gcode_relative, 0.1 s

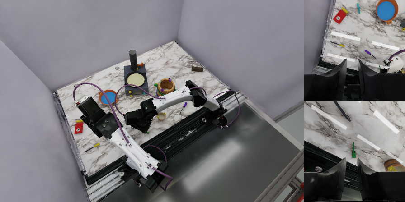R 141 161 57, 21 17 -96, 60 -80 -1, 28. L 210 366 261, 67 19 -72, 29 -96 1, 28. Camera -183 311 940, 45 -29 -85, -54 -84 0

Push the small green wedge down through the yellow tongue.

T1 G91 G1 X-0.3 Y0.9 Z-3.8 A0.0 B0.0 C0.0 S28.4
T2 G91 G1 X0.0 Y0.0 Z0.0 A0.0 B0.0 C0.0 S28.8
